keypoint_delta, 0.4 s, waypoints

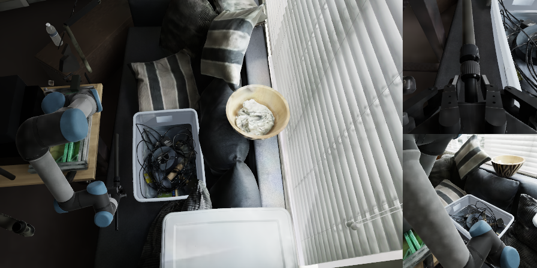R -465 1524 442, -8 73 68, 99 0 11, 31. Camera 1712, -1 89 45, 100 1 0

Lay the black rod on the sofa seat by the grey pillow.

R494618524528501503467501496
